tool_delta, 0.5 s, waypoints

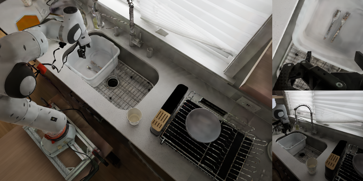R -325 923 746, -2 100 3, 19 -2 98, 84. Camera 1042, 0 89 45, 100 0 0

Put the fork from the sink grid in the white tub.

R491478496503496499499
